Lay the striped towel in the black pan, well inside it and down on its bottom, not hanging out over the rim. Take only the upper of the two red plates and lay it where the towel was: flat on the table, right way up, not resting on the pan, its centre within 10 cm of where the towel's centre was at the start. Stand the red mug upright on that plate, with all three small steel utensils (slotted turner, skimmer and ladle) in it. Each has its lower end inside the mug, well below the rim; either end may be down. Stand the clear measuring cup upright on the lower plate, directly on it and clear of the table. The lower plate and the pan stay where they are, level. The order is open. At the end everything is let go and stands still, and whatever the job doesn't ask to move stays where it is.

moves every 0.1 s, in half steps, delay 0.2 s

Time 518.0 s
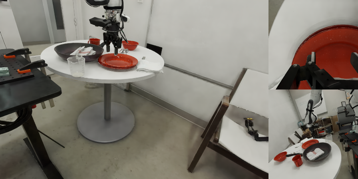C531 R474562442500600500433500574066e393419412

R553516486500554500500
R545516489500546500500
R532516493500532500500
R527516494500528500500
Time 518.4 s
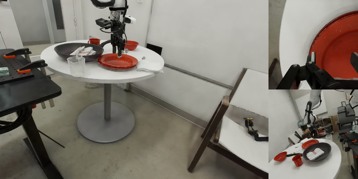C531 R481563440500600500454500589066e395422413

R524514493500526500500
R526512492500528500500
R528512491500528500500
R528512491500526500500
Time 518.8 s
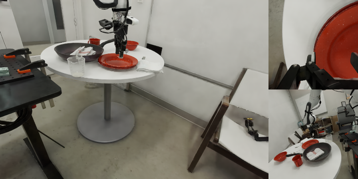C531 R484563439500600500463500593066e397424414

R523512492500524500500
R517512493500518500500
R514512496502514499500
R509512496502510499500
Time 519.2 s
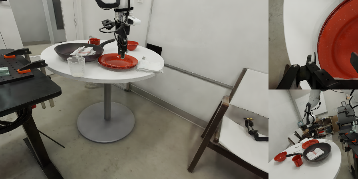C531 R487563439500600499472500596066e397425415

R508512497502508499500
R509510496500508500500
R509510496500508500500
R508510497
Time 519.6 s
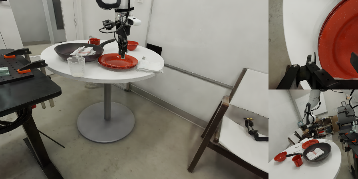C531 R487564439500600500473500596066e398426415

R505508497
R502504499
hold
hold
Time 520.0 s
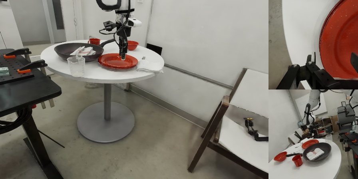C531 R488565438500600500476500597066e398427416

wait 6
R494520499
R493540497
R493542497
R496552498
R504552499
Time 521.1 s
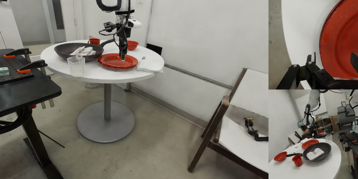C531 R487568438498600499477500597066e399428416

R511550502503496493500
R514538503503496493500
R514534503504496495500
R512528504504496495500
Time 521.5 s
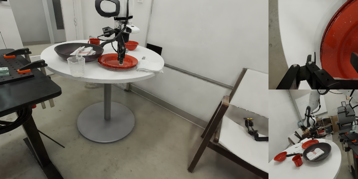C531 R485574437498600498477501597066e400431418

R512526504504496495500
R509528503504496495500
R509528503504496495500
R509526503504496495500
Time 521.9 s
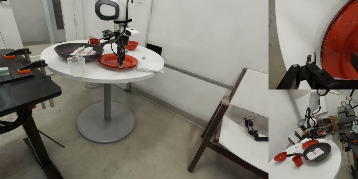C531 R485577437498600498478501597066e401433418

R508520502504494495500
R508514502504494495500
R508510502505496497500
R508508502503496498500
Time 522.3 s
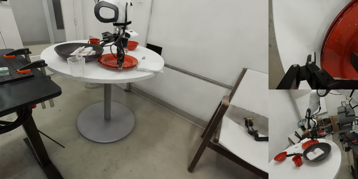C531 R485579437499600498477502597066e402434419

R508508502503496498500
R509506503502496496500
R509508503502496496500
R508506502502496496500
R507506500
R504504499
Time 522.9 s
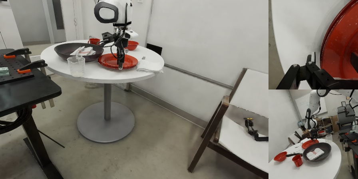C531 R485579438499600499477501597066e402435418

hold
hold
hold
R498498501500500500469
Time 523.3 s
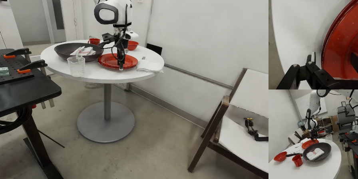C531 R486580438500600499476501597066e403435418

R500500500500500500469
R499500498500500500473
R499500498500500500482
R497500499500500500491
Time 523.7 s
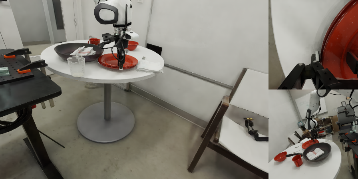C531 R486580438500600500476500597044e403435418

R496496498500500500495
R496496498500500500495
R496496498500500500495
R496496498
R496496498
R496496498
R496496498
R496496498
R496496498
R496490498496500501490
R497484495492500498490
R497476492486500497490
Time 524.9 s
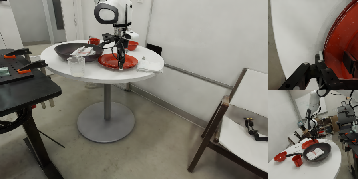C531 R486580438501600500476500597040e402435418

R496470491483500497490
R495466482480502499490
R493466476478504500490
R494474463481504501490
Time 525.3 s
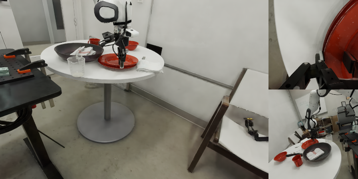C531 R487577438504600496474505596040e400434420

R496482455484504501490
R496490457488504503490
R496496457491504504490
R494500458493504504490
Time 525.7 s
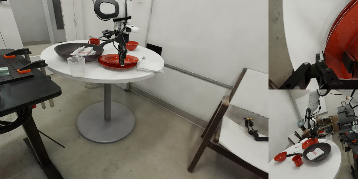C531 R488573436505599491474510596039e398433422

R493502461493504504490
R493504464495502503490
R494508466498500504490
R495512467499500506490
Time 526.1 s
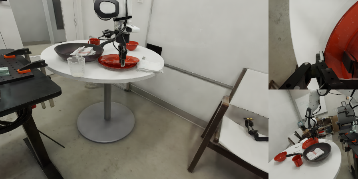C531 R489573433505599491476510597039e398433421

R494516470502500506490
R493516476
R494514480
R493512486
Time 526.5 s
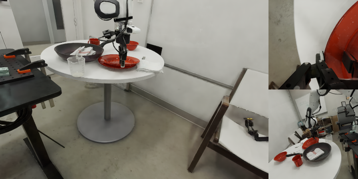C531 R489574430503600492476509597038e399432419

R492510488
R491510489
R491510489
R491510489
R493510490
R493508490
